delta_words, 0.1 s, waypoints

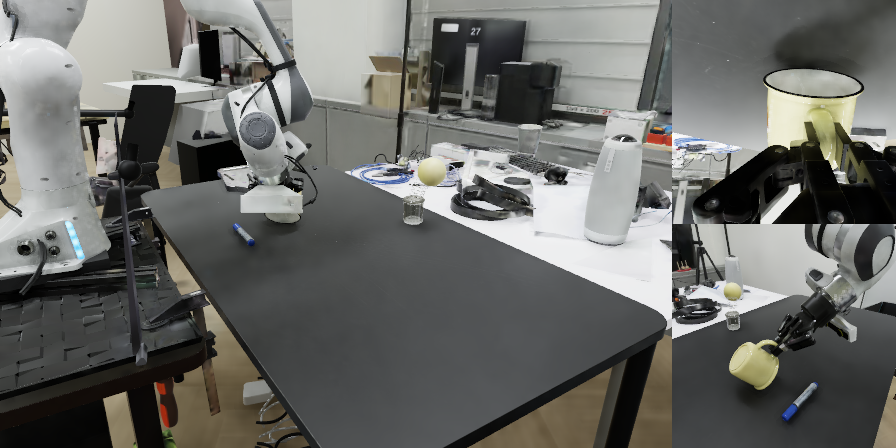R -144 392 1178, 1 64 77, -100 -2 3, 17. Camera 492, 0 37 93, 100 1 0

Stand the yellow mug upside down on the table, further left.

R right 3 down 29 near 2 tipaway 6 tipright 1 close 17
